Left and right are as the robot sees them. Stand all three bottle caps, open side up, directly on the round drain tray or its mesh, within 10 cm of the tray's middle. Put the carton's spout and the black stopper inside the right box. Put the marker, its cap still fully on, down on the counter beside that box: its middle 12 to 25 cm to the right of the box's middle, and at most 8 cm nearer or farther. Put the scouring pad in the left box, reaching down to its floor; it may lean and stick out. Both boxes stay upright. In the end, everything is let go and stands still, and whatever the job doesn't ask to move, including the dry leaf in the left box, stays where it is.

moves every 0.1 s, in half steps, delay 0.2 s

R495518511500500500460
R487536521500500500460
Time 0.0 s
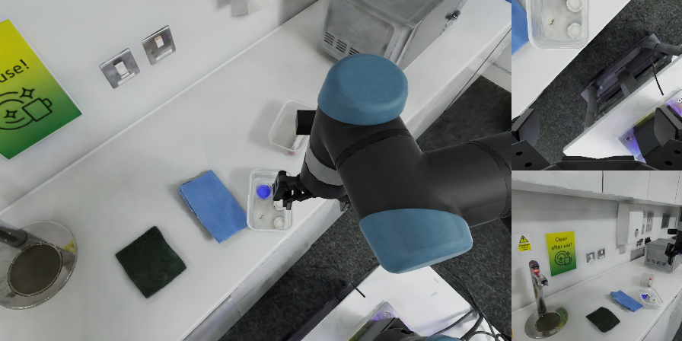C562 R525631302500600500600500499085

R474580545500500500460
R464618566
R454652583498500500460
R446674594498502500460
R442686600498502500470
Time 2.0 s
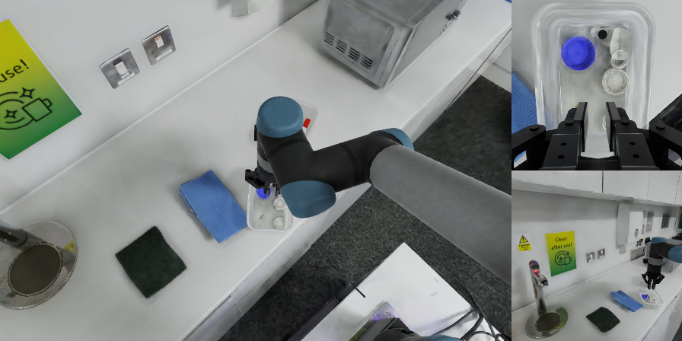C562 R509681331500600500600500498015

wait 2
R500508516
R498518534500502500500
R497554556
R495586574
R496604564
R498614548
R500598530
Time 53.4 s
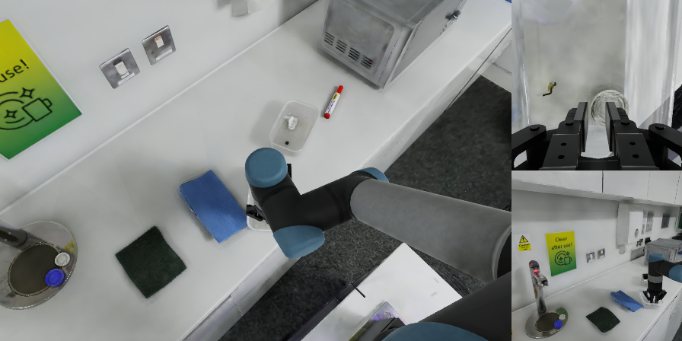C562 R512701319510599500599490497015

R500506500
R500504500
hold
hold
hold
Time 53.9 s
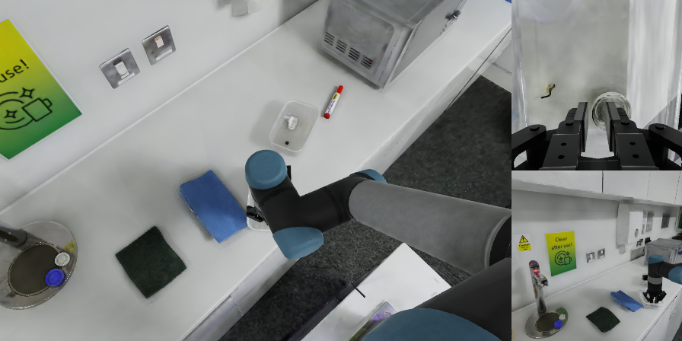C562 R512703319511599500599489498015

hold
hold
R500498500502500500485
R500498500502500500485
R500498500502500500485
hold
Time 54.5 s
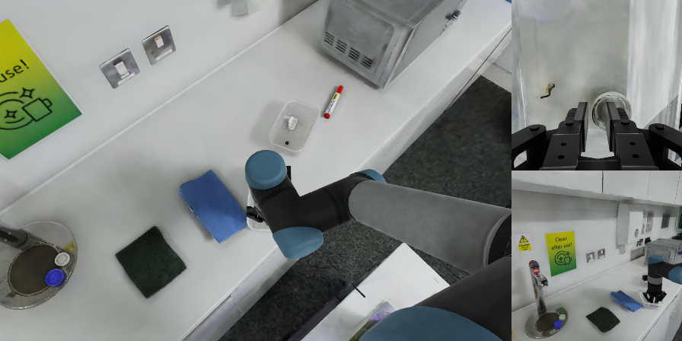C562 R512703319511599499599489498015

R500498500500500500494
R500498500500500500494
R500498500500500500494
R500474500
R500450500
R492408499
R484374500
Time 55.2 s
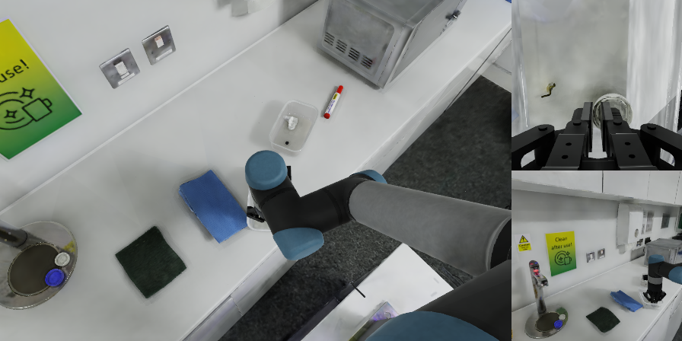C562 R512702319510599500599490497007

R434378494
R391392489500500502494
R339430482501500506494
R303460478501500508494
R279486475501500512494
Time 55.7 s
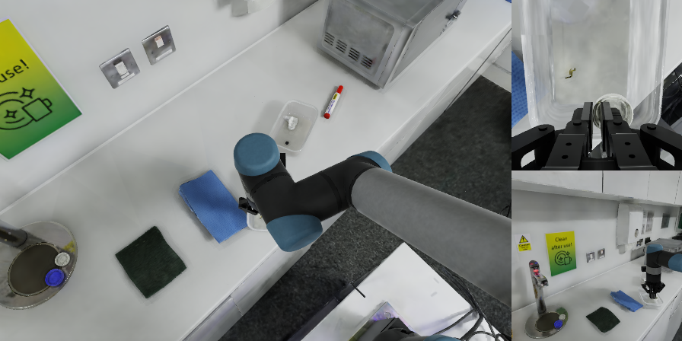C562 R505687318510599500599490497007

R268502472500500514494
R260510471502500514494
R258514470502500516494
R256516470502500516494
R256516470502500516494
